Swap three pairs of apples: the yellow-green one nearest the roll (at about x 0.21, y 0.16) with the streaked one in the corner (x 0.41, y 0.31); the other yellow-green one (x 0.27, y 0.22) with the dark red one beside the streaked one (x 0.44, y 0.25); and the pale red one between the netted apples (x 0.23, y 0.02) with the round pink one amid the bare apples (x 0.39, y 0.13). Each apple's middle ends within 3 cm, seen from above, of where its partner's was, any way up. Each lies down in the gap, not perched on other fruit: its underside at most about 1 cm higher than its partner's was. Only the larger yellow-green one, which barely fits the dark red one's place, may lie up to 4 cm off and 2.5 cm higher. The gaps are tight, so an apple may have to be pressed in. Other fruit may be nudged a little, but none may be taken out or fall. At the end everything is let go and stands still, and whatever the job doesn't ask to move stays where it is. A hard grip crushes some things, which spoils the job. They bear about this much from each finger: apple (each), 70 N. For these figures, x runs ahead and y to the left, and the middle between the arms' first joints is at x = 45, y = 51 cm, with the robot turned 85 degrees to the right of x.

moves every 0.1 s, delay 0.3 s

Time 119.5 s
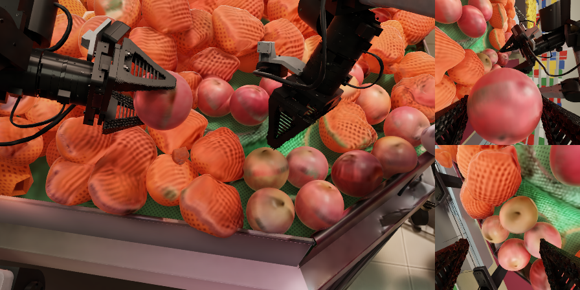C551 R522606341457587477558546567094 L476584337590542510543412482087

R546476536509531485500
R547478539510531485500
R549481541509531485500
R551485541509531484500
R552487542508531484500
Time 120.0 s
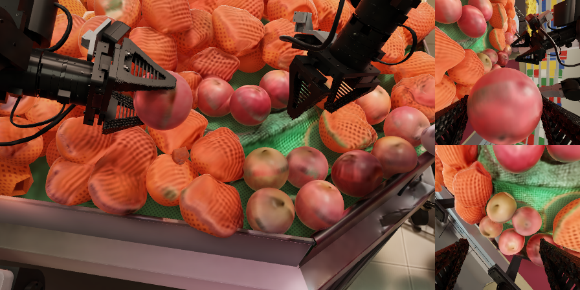C551 R533600348461591488580540544094 L476584337590542510543412482087

R552492542507531484500
R552496542506532484500
R553498542505532483500
R553500542505533483500
R553502542506533483500
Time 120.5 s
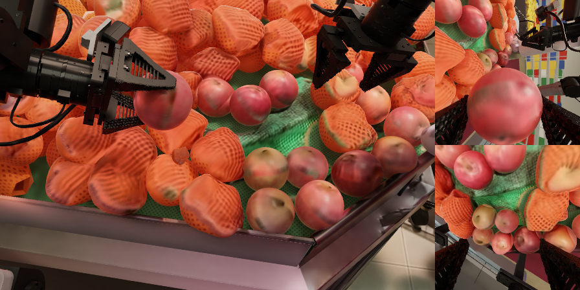C551 R545596357468595500593532517094 L476584337590542510543412482087

R553507539506533483500
R552509540507532483500
R543505537509525484500
R540504539510523485500
R538503539512521485500
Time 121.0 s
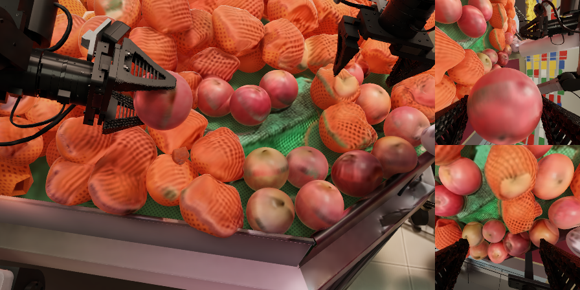C551 R557601363479598501596521482094 L476584337590542510543412482087

R539504539512521485500
R538504538512520485500
R534501534511516487500
R533500533511514487500
R533498532512514488500
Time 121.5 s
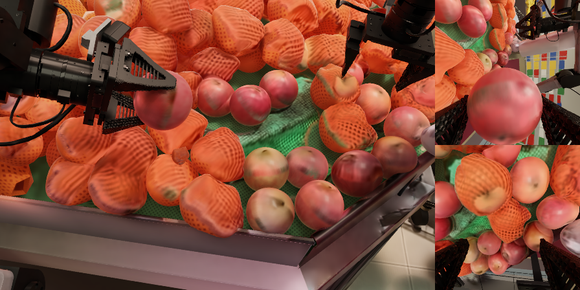C551 R561605367485599503593515467094 L476584337590542510543412482087

R533497533512514487500
R533497533512514487500
R533499532512513487500
R533498532512513487500
R532496531511535490500
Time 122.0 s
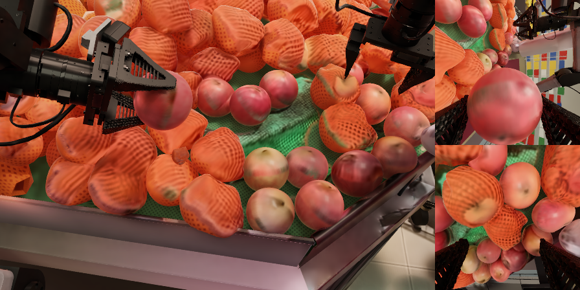C551 R564608369488599503590512459094 L476584337590542510543412482087

R530495529509556493500
R529494528508574495500
R528493527508583496500
R528492527508588496500
R528491527508590497500
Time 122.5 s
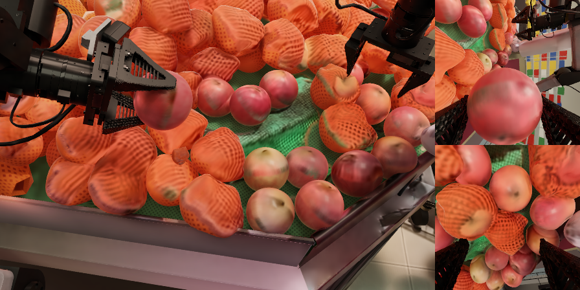C551 R565610370490599503564509424094 L476584337590542510543412482087

R528491526508568494500
R528491526509545492500
R528492525510526490500
R528493524510517490500
R528493523510512489500
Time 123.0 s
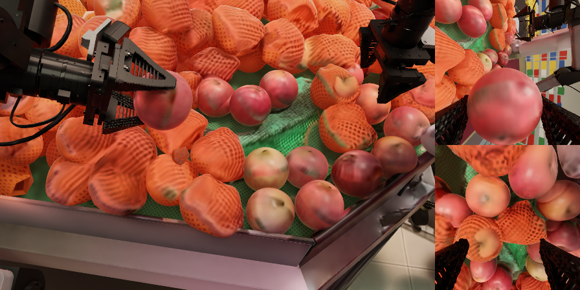C551 R565609371491599505494504400094 L476584337590542510543412482087

R528493523510510489500
R526493521509507489500
R520494517507505491500
R513498510504502493500
R508501505502500495500
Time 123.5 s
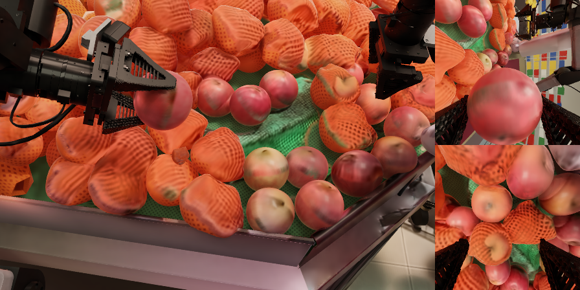C551 R568608374495599510484509402094 L476584337590542510543412482087

R504501501500500497500
R502501499
R500501498
hold
hold
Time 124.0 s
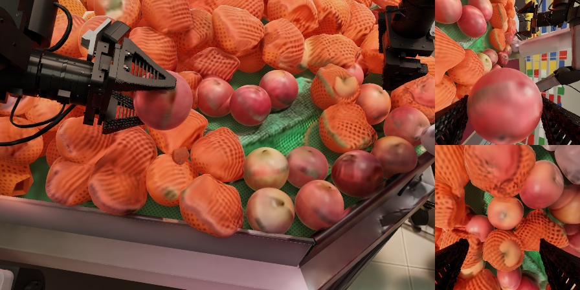C551 R572607377502599514482514403094 L476584337590542510543412482087

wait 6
R499510501
R499520502
R499533504
R499544505
R500546507
R500543508
R499537508
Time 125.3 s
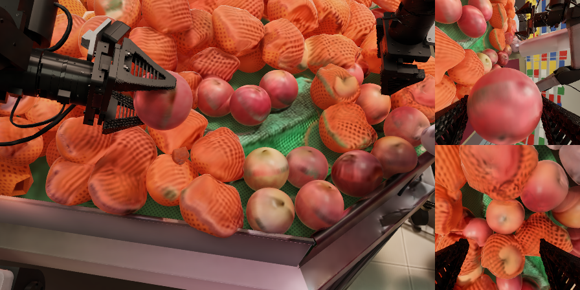C551 R572616377502599512482512402094 L476584337590542510543412482087

R499532508
R499529506
R499529505
R499522502
R498516500
